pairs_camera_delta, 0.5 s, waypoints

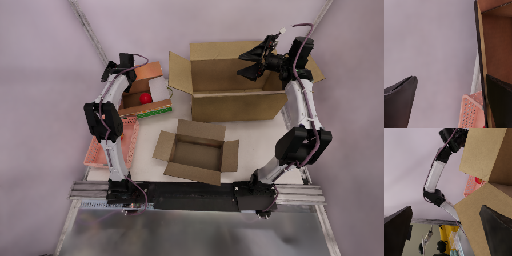R 193 -249 626, -90 -33 27, 18 27 94, 87. L -432 -244 870, -71 -18 68, 61 33 72, 87. Camera 838, -1 -50 -87

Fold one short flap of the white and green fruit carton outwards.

R: position x=+0 y=+0 z=+0 grip=-1 | L: position x=-73 y=+17 z=-17 rotation rx=-0.6 ry=+2.0 rz=+0.0
